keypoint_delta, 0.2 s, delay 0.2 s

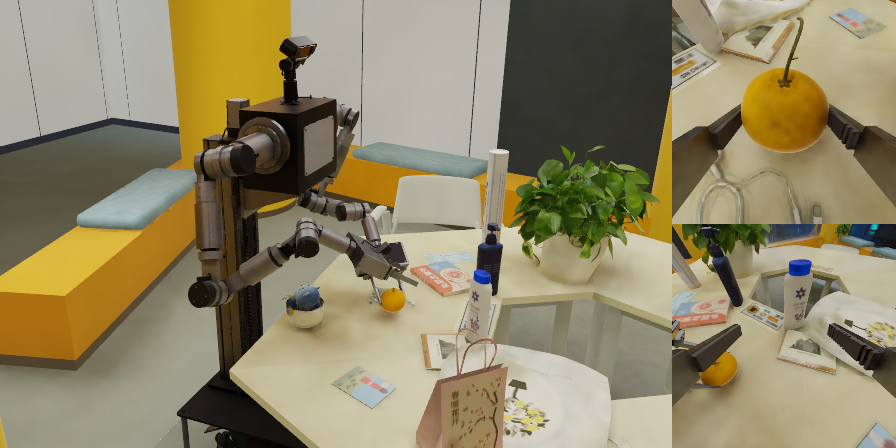R 186 682 1478, 84 50 20, 23 0 -97, 92. L 166 832 1631, 24 65 -72, -95 1 -31, 69. Base. Camera 887, 0 34 94, 100 0 0

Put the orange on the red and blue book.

R500500500500500500500500500 L499474499517499506481500495 B500500500
